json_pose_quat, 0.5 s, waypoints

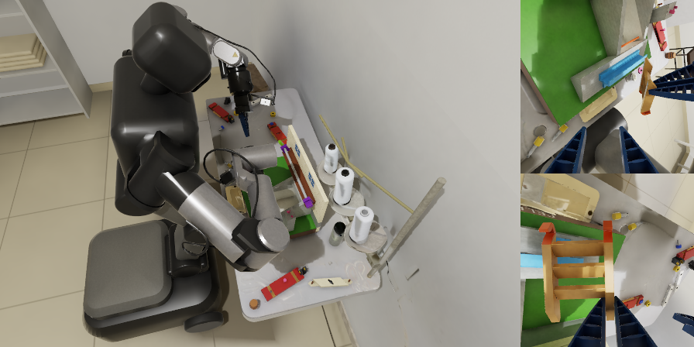R 234 12 190, 4 54 -84, -41 78 48, 7. L 256 150 214, 0 -71 -71, -26 -68 68, 30. Camera 115 -677 1085, 14 58 -80, 97 -23 0
{"right": {"position": [0.234, 0.012, 0.190], "rotation": [0.077, -0.194, 0.939, 0.273], "gripper": 0.007}, "left": {"position": [0.256, 0.150, 0.214], "rotation": [0.378, 0.916, -0.122, 0.053], "gripper": 0.030}}

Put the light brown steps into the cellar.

{"right": {"position": [0.282, 0.098, 0.196], "rotation": [0.008, -0.013, 0.926, 0.377], "gripper": 0.000}, "left": {"position": [0.255, 0.146, 0.214], "rotation": [0.380, 0.915, -0.122, 0.053], "gripper": 0.029}}
